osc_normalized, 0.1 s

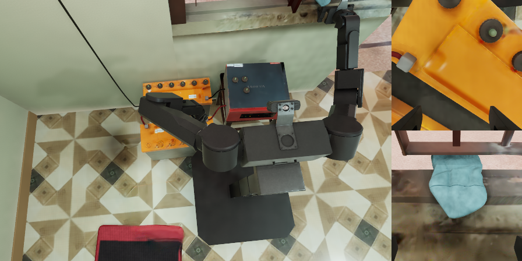R 647 -401 938, 89 0 -47, 0 -100 1, 99. L 281 245 514, 2 -2 -100, -65 76 -3, 56. Camera -165 293 1837, 29 -2 -96, -8 -100 0

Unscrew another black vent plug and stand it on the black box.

[0.000, 0.000, 0.000, 0.000, 0.000, 0.000, -0.99, -0.042, 0.060, -0.058, 0.011, 0.001, -0.087, -0.16]
